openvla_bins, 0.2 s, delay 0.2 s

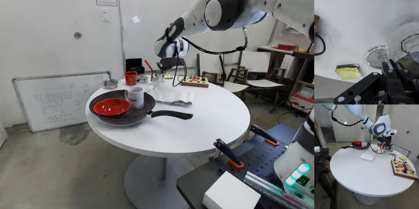R 45 -223 1111, -16 58 80, -96 10 -26, 5. Camera 417, 3 -88 -47

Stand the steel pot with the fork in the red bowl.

128 129 128 128 127 128 1
